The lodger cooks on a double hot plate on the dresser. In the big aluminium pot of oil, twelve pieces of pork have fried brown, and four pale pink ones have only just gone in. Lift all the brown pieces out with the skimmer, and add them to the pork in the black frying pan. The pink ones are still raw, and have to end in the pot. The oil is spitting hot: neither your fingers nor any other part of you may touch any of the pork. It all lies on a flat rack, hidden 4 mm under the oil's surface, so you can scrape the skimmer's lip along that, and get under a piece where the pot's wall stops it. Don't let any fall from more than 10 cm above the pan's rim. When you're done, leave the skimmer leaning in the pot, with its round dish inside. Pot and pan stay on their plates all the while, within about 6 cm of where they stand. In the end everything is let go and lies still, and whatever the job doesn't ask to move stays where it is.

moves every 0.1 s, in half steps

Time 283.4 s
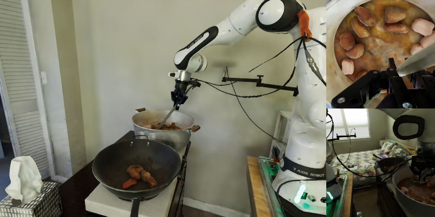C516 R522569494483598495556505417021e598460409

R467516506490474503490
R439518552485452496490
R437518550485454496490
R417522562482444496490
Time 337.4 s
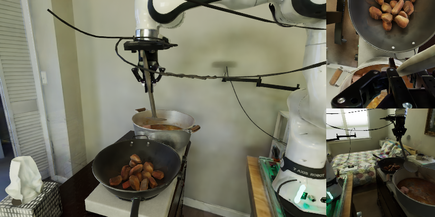C516 R488534421506600502401506513020e600454391

R568626584536484499490
R566632578534484500490
R561632567533484501490
R557632558531486502490
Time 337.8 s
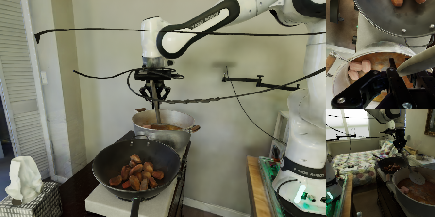C516 R495554432508598518400506507020e601454391

R546624543528490502490
R537618530528494502490
R522602514524496502490
R508588501522496504490
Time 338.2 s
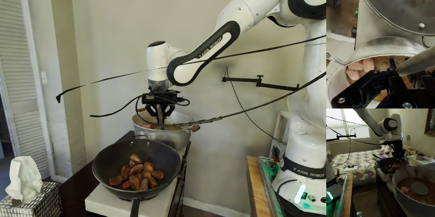C516 R500572437508595529400507506020e599455392

R501566494517496503490
R499548491515496504490
R497530492511496505490
R496516495508496504490
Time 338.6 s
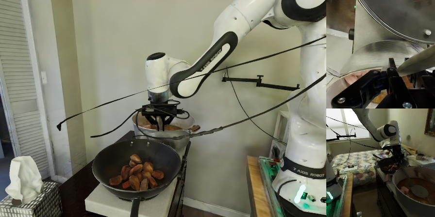C516 R500579436508594534400507506020e595456393

R499510496506496505490
R500508497505496504490
R500508497505496504490
R500506497505496504490
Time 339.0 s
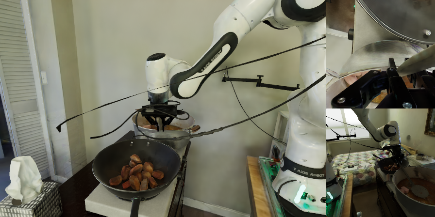C516 R500580436508594535400506506020e595457392

R500506497505496504490
R500506497
hold
R503500498
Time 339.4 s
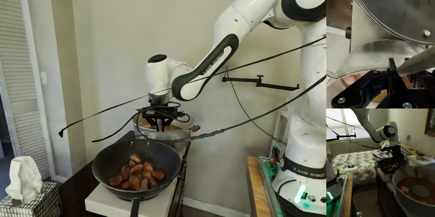C516 R500581436506593537400505504020e595457392

R504500495
R504500495
R504500495
R504500495
R504500495
R504500495
R504500495
R504500495
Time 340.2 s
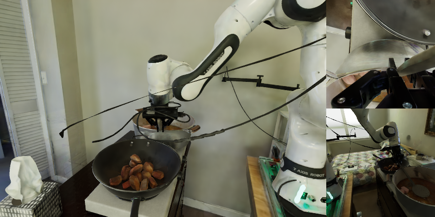C516 R500581436506593537400504504020e596456392

R504500495
R502500496
R502500496499502498540
R500500497499502498540
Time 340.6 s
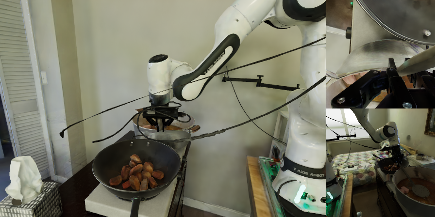C516 R500581436506593537400504504026e596456392

R500498497499502498540
R500492500499502498540
R498480504500502500540
R500468503500502500539
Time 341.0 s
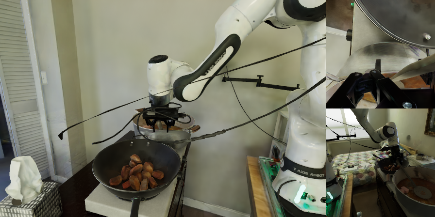C516 R500581435505593537400504504064e596456392

R500444497500502500529
R500422490499502498520
R501402484499500498510
R502390482
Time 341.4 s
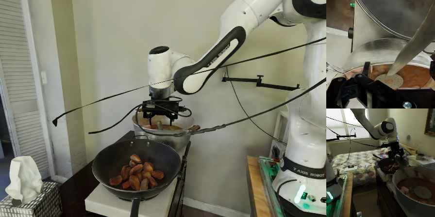C516 R500572432505593537400503506088e601454390

R501396484
R502406486498496494500
R503430493498496494500
R500450497498496494500
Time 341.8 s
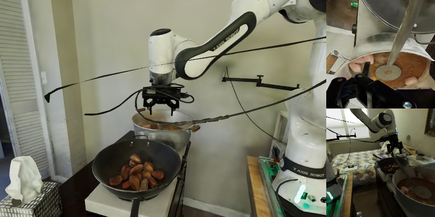C516 R500559429504593537400502506088e607452388

R498472504498496494500
R497484507498496494500
R497490507498498494500
R497490507498498494500
R497490507498496494500
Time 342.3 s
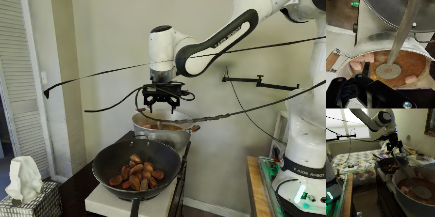C516 R501558429504593537400502506088e608452388

R496490508498496494500
R495492506498498494500
R495494506
R494500505
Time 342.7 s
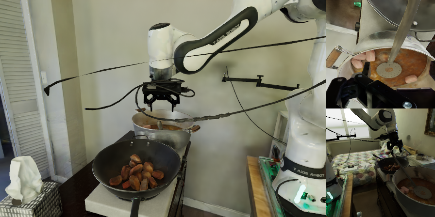C516 R501556429506593537400504505088e608452388

R494506505
R495508504
R498508504
R500504503
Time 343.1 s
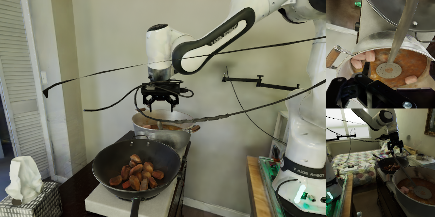C516 R500557430507593536400506505088e607452388

hold
hold
R500496500
hold
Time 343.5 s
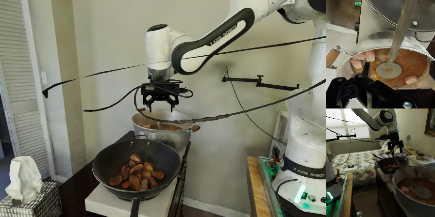C516 R500557430507593536400506505088e606452388

hold
hold
hold
hold
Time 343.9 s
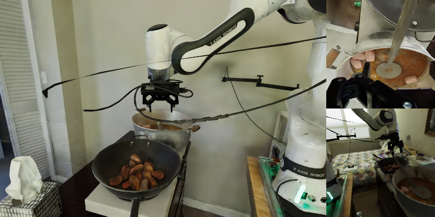C516 R500557430507593537400506505088e606452388

hold
hold
hold
hold
